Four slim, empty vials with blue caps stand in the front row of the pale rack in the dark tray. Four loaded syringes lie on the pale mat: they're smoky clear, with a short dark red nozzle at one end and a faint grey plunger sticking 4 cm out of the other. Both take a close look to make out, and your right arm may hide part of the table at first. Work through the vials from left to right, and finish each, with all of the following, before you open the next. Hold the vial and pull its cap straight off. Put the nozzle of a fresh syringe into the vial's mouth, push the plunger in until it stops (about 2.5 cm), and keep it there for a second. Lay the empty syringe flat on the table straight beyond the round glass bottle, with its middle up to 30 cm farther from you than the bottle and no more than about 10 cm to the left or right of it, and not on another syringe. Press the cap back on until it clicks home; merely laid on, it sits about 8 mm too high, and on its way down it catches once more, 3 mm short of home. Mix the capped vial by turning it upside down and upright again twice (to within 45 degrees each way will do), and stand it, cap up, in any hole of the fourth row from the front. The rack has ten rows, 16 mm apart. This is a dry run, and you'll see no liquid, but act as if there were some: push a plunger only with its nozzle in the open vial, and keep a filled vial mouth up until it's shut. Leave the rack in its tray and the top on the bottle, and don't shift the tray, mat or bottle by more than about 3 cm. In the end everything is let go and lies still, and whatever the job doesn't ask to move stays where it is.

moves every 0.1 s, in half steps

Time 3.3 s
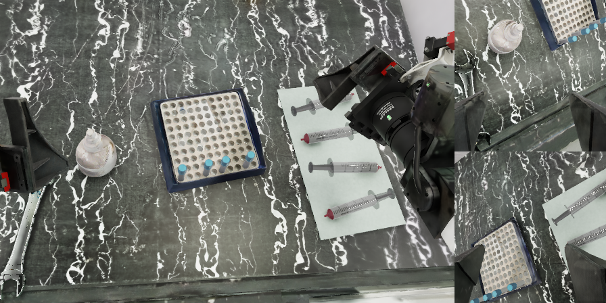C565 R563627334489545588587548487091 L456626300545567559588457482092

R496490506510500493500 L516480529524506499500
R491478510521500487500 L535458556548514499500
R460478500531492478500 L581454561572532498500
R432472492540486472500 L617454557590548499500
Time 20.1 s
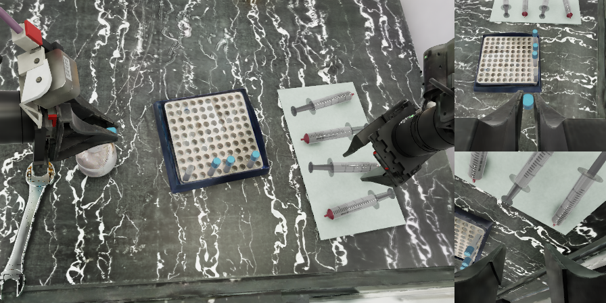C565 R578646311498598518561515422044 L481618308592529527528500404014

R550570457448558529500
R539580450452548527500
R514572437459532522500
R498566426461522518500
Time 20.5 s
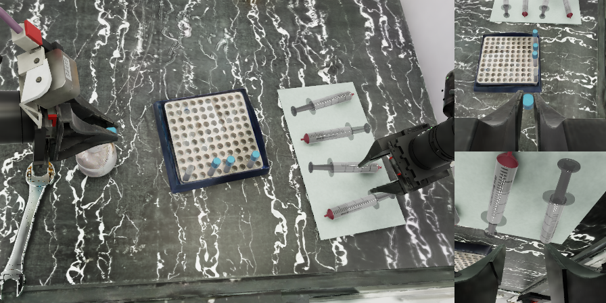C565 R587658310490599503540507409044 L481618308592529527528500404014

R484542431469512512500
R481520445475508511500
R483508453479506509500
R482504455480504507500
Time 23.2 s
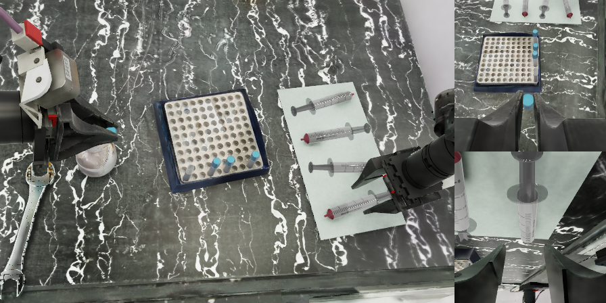C565 R585662303486599493536498407044 L481618308592529527528500404014

R513544513508500498500
R510558501
R505560486496500502500
R501552482494500502500
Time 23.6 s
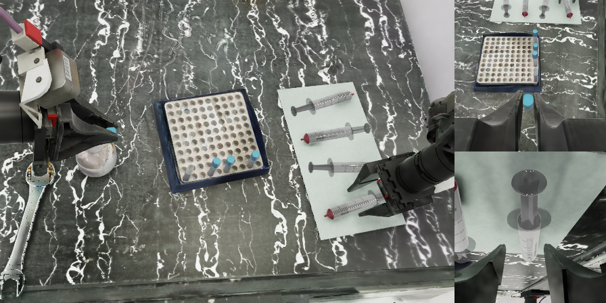C565 R586669303486599493535499406044 L481618308592529527528500404014

R501534488
R501522490
R502512494
R502508494
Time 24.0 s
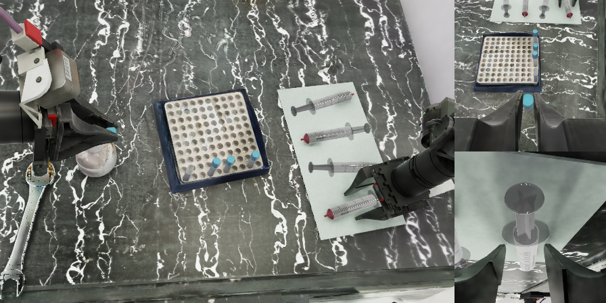C565 R586672302486599493535498406044 L481618308592529527528500404014

R502506494
R500506492
R500506492
R500504492
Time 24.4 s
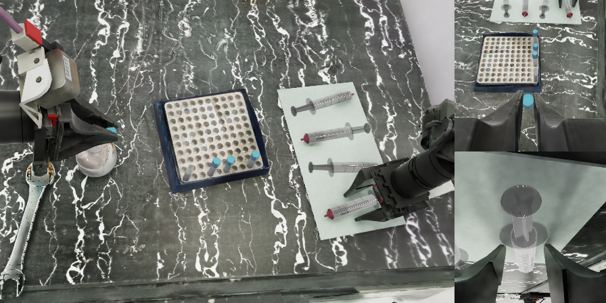C565 R586672301485599492535498406044 L481618308592529527528500404014

hold
hold
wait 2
R500500502
R500500504
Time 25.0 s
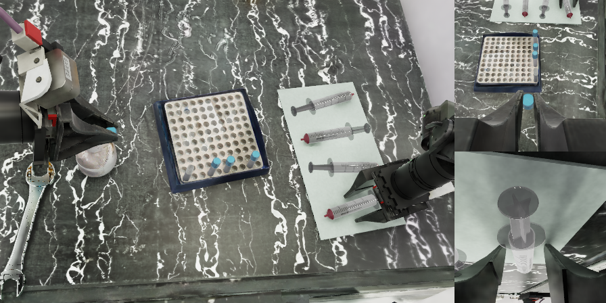C565 R586672301485599492536498407044 L481618308592529527528500404014

R500502504500500500460
R500502504500500500460
R496498496498500502470
R495496490494500502481
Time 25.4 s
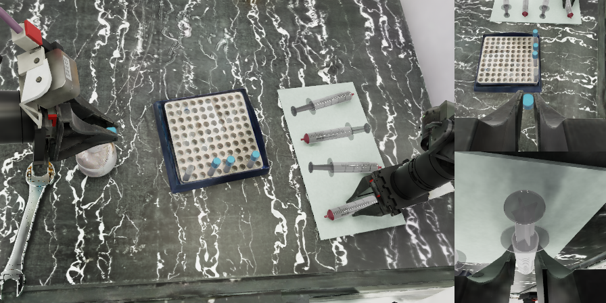C565 R586673301485599492536498407021 L481618308592529527528500404014

R493484480492498504481
R493470474488498503481
R499444482496490498490
R506420498506482492490
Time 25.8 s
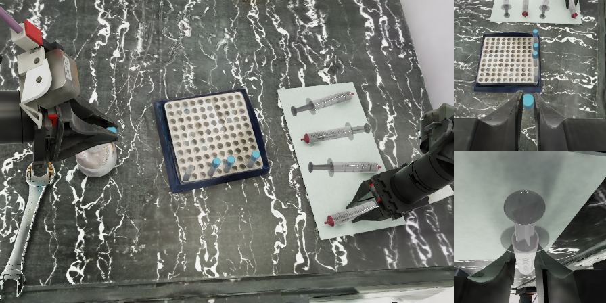C565 R585671298484598487538494407021 L481618308592529527528500404014

R507392524525466481490
R506374538540452472490
R496372542548442465490
R486372541552436463490
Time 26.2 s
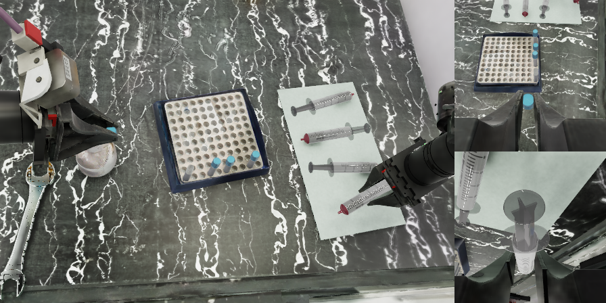C565 R585655302496600505556506417021 L481618308592529527528500404014

R473376549556434459490
R461378558560432459490
R446372569568432460490
R437366583576434460490
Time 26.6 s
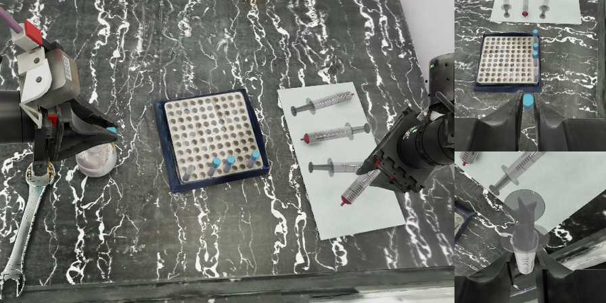C565 R576640307505595531583513446021 L481618308592529527528500404014

R429354596586442465490
R420344606596446467490
R398350601602450476490
R381356594607452480490
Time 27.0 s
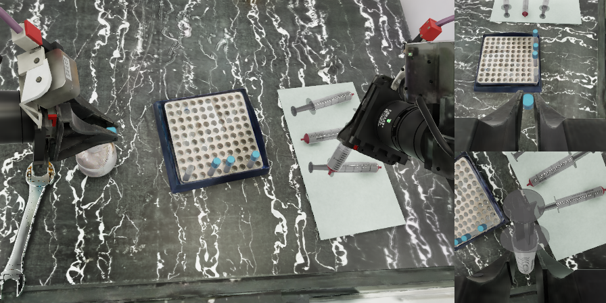C565 R562624316501576565597515481021 L481618308592529527528500404014

R358364576611456490490
R348374560610460498490
R340376537612466510490
R333366517615468524490
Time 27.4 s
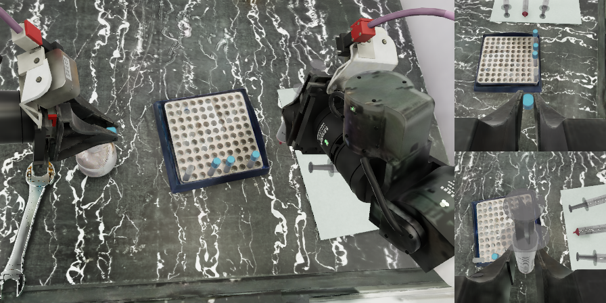C565 R538618320480544588598511517021 L481618308592529527528500404014

R336398489601470530490
R345426471586472535490
R377484473559480525490
R405532479537488516490
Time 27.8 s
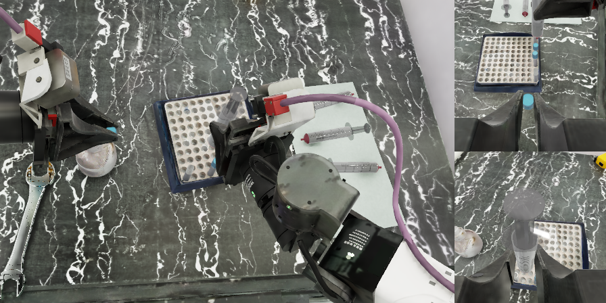C565 R514624314460517590592506540021 L481618308592529527528500404014

R446532493523498513490
R468520498519502515490
R480498497515502517490
R484490497513502517490
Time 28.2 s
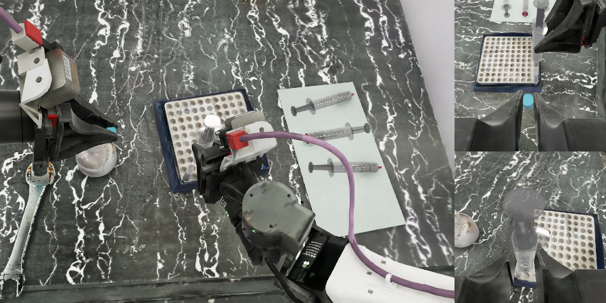C565 R510636312459517590591501541021 L481618308592529527528500404014

R486480497511502515490
R488474499511502515490
R488468499511502515490
R490464499509500515490
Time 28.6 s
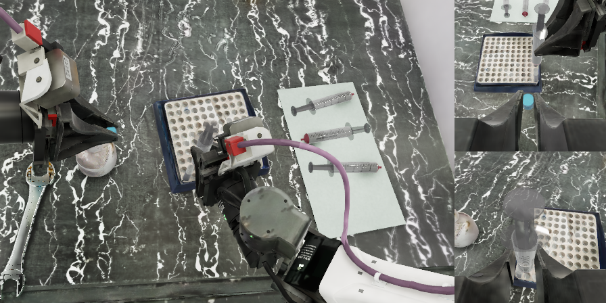C565 R510638312460516590591501541021 L481618308592529527528500404014

R490466499509500513490
R490468499507500512490
R490468499507500512490
R490470499507500512490
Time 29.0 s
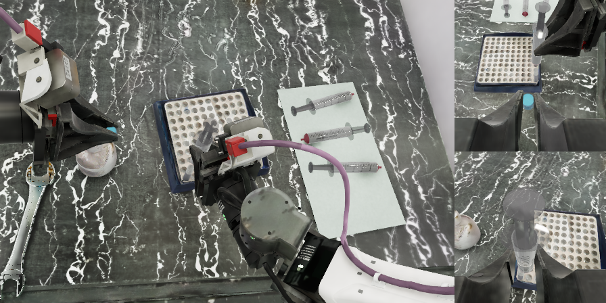C565 R510636312459514590591502541021 L481618308592529527528500404014

R492474500505500510490
R496480502504500508490
R498488502
R500492500
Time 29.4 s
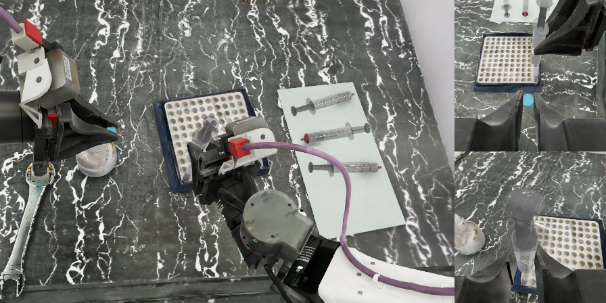C565 R509634312459511590591504541021 L481618308592529527528500404014

R500494500
R500496500
hold
hold
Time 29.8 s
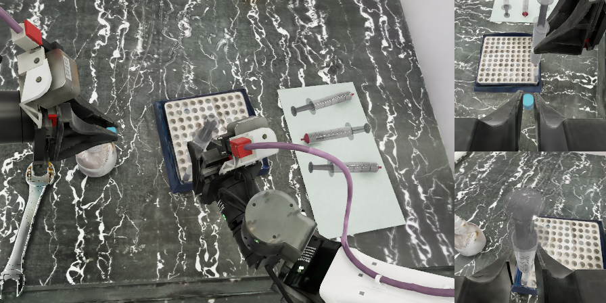C565 R509634312459510590591505541021 L481618308592529527528500404014

hold
R496504498
R494506496498498498490
R492520498496498494490
R492534498494498492490
R494534500494498492490
R494534500494498492490
R494522498496498494490
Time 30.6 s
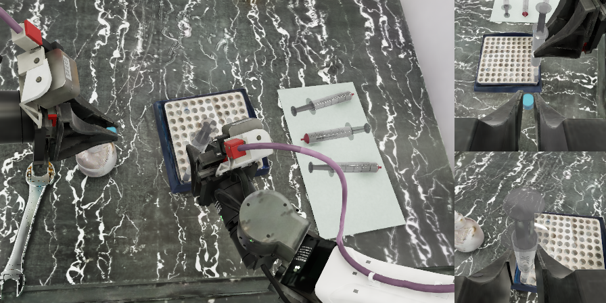C565 R508636312459512590591503541021 L481618308592529527528500404014

R494516498
R496516498
R496516498
R496516498
R496514498
R496510498
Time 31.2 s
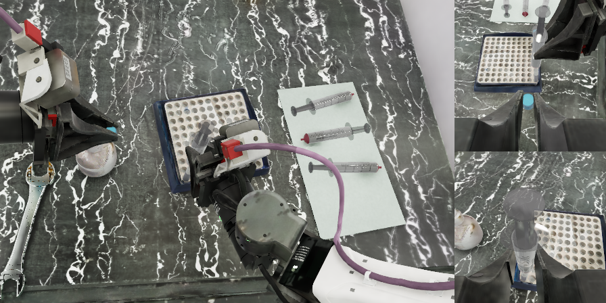C565 R508638312459514590591502541021 L481618308592529527528500404014

R496504498
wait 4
R498502500
R498504500
R498504500
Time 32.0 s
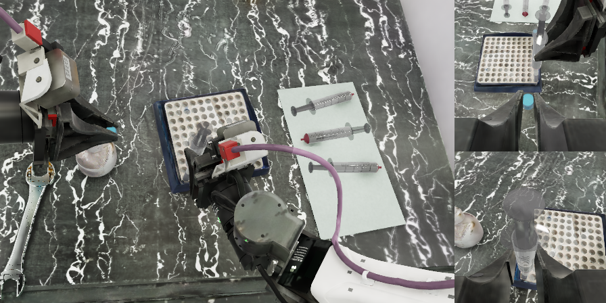C565 R508639312458514590591502542021 L481618308592529527528500404014

hold
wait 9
R498498500
R498500500
R498504500500500500490
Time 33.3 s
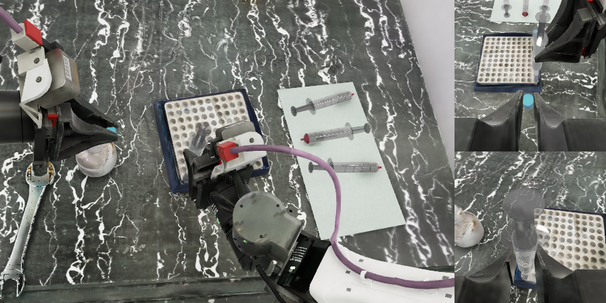C565 R507639311458514590591502542021 L481618308592529527528500404014

R500510502498500498490
R500518502496500496490
R500524502496500494490
R500526502496500492490
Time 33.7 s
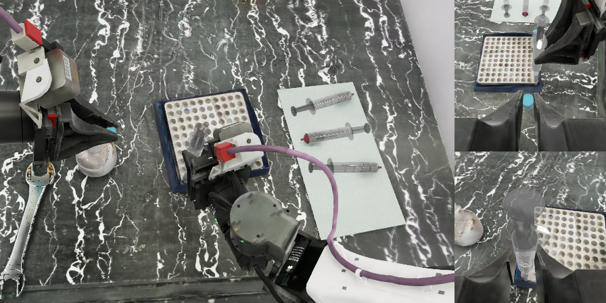C565 R507640312458515590591502542021 L481618308592529527528500404014

R502528500494500492490
R504528500494500492490
R504528498495500490490
R506528498495500490490
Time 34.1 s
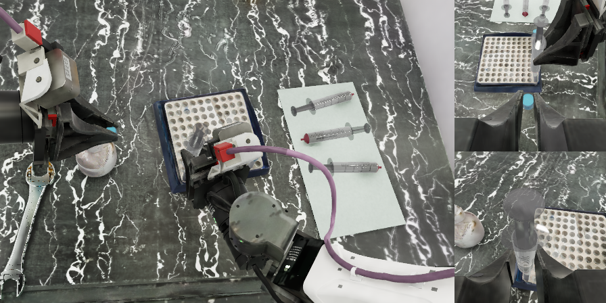C565 R507640312458514590591502542021 L481618308592529527528500404014

R506528498495500490490
R506528498493500490490
R506528498493500490490
R508526498493500490490
R508526498493502490490
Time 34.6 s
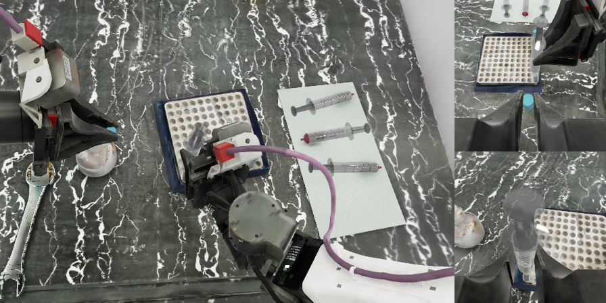C565 R506640312458514590591502542021 L481618308592529527528500404014

R508526498495502490490
R508526496495502490490
R508526496495500490490
R510524497494500492490
R508512498498500496490
R504498498500500500490
R500482498504500506490
R498466500507500510490
R498450502509500517490
R496434504513500521490
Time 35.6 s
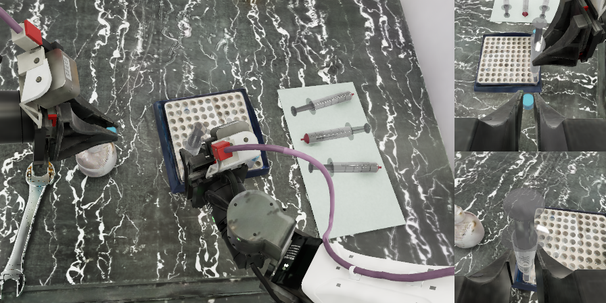C565 R506640312458515590591502542021 L481618308592529527528500404014

R494422504515500525490
R492410506516500529490
R492412506516500529490
R490414505517500527490
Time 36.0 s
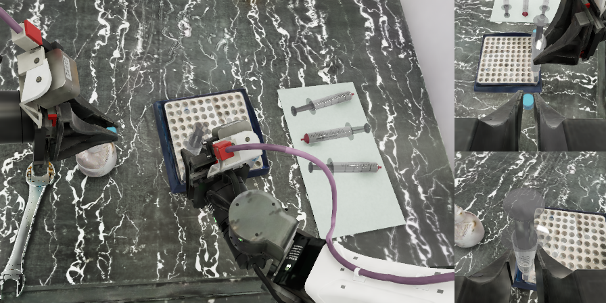C565 R507639312458515589591502542021 L481618308592529527528500404014

R490428503515500523490
R492440502511500519490
R496446504511500517490
R496452504509500517490
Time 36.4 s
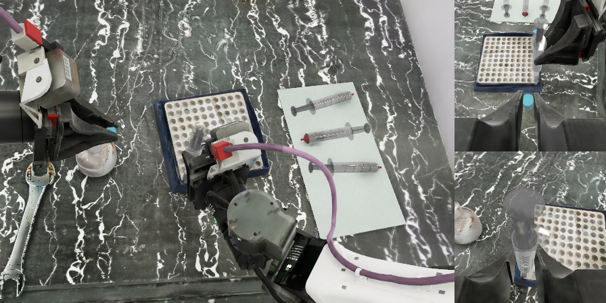C565 R507641311458517589591500542021 L481618308592529527528500404014

R496448504511500519490
R494448504511500519490
R492444504513500521490
R492442504513500521490
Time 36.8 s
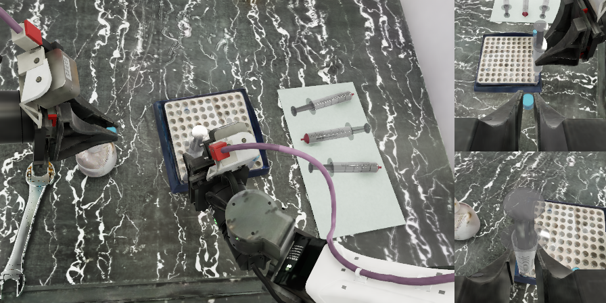C565 R507642311458519589591499542021 L481618308592529527528500404014

R492440506513500521490
R494440506513500521490
R492440506513500523490
R492438506513500523490
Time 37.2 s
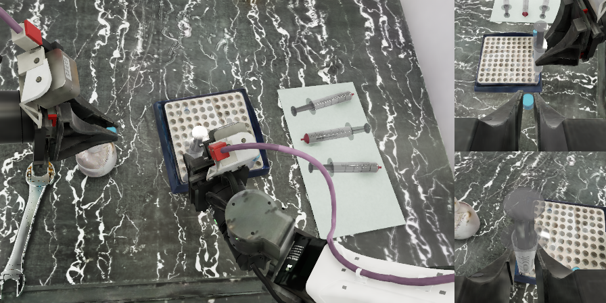C565 R508642311458519589590499543021 L481618308592529527528500404014

R492440506513500523490
R492446506513500521490
R492458506511500517490
R494472504507500512490
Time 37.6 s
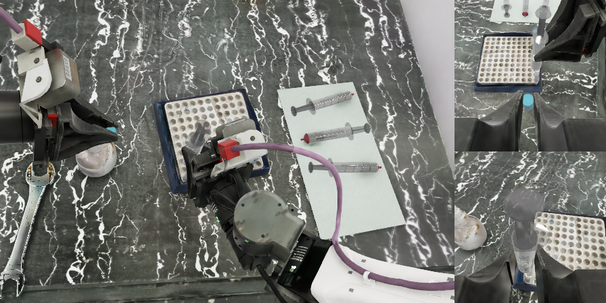C565 R507636312457512590590503543021 L481618308592529527528500404014

R496484502504500506490
R498492502
hold
hold
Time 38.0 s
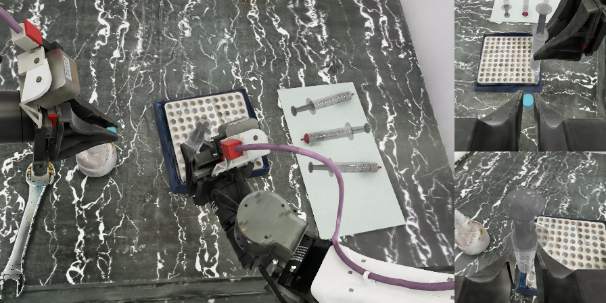C565 R506635312457510590590505543021 L481618308592529527528500404014

hold
R512502505498504496490
R525504511496506494490
R525504511496506494490
R525508513496506494490
R512516503494502492490
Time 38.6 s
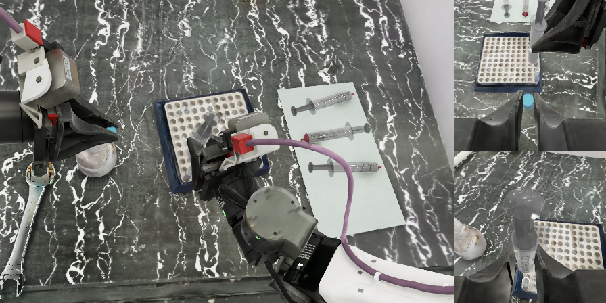C565 R509633313459509591591506541021 L481618308592529527528500404014

R500520494494498492490
R497522490495498490490
R493522486494496492490
R495532490493498490490
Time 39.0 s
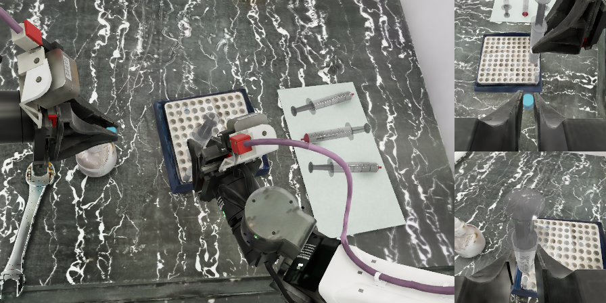C565 R509633313459510590591505541021 L481618308592529527528500404014

R494540492493498488490
R498540496493498488490
R498538496493498488490
R498532496493498490490
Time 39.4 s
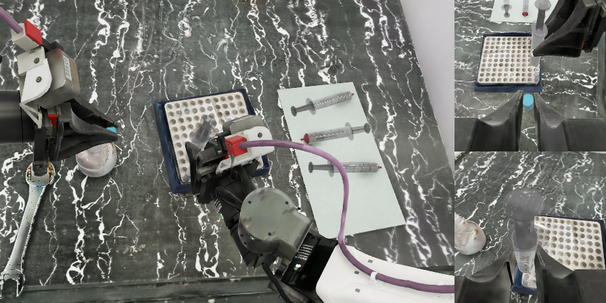C565 R508635312458511590591504542021 L481618308592529527528500404014

R500528496495500490490
R500528496495500490490
R500528496495500490490
R500526496494500492490
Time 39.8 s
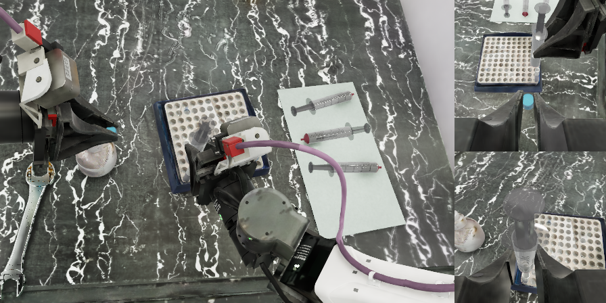C565 R508637312458513590591503542021 L481618308592529527528500404014

R500518498496500494490
R500510498
hold
hold
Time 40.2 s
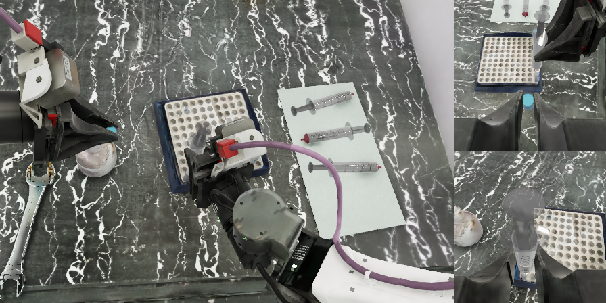C565 R508639312458516589591501542021 L481618308592529527528500404014

hold
R502498502
R502498502
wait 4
R500502500
R498504498500498498490
R498504498
hold
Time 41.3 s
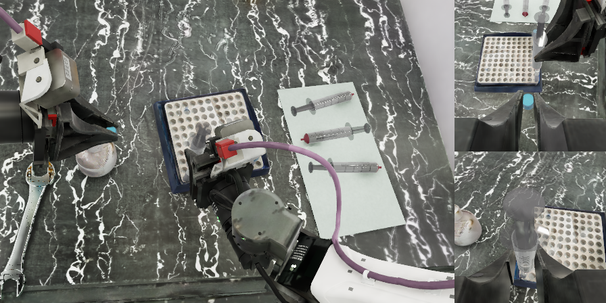C565 R508639312459516590591501542021 L481618308592529527528500404014

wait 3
R498502498
R498504498
R498504498
R498504498
hold
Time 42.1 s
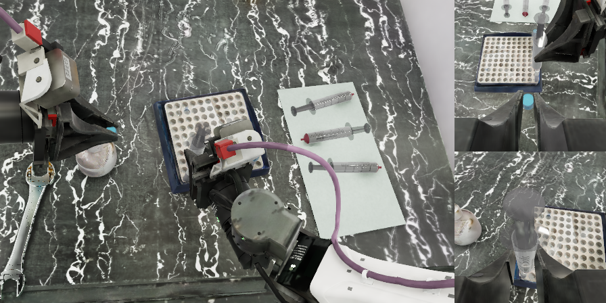C565 R508639312458516589591500542021 L481618308592529527528500404014

hold
hold
R500504498
R500504498
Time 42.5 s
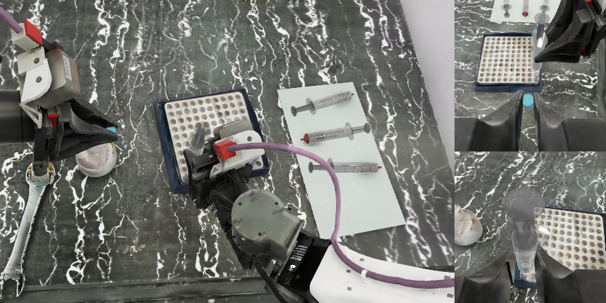C565 R508639312458516589590501543021 L481618308592529527528500404014

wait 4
R500498500
hold
R500500500
R500502500498500498490
R500512500498500496490
R500520500496500494490
R500528500494500492490
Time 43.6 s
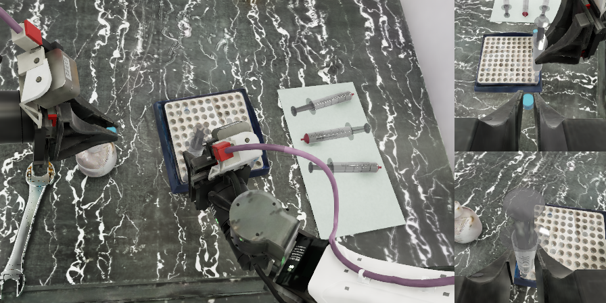C565 R507641311458517589590500543021 L481618308592529527528500404014

R500528500494500492490
R500520500496500494490
R500512500
R500506500
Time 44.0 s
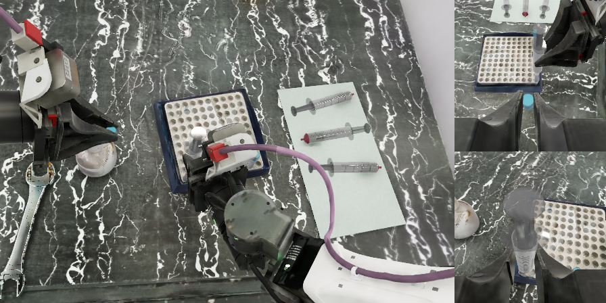C565 R507643311458519589590498543021 L481618308592529527528500404014

R500504500
R500504500
R500506500
R500504500
R500504500
R500504500
R500504500
R500504500
R500504500
R500504500
hold
R500504500
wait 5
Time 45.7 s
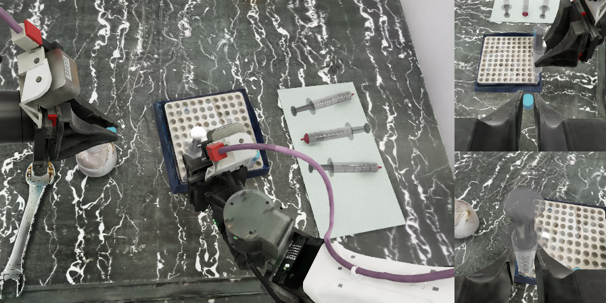C565 R507643311458520589590498543021 L481618308592529527528500404014

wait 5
L517490511500492500490
L533480522498484500490
L571460522502488498490
L601440516504494496490
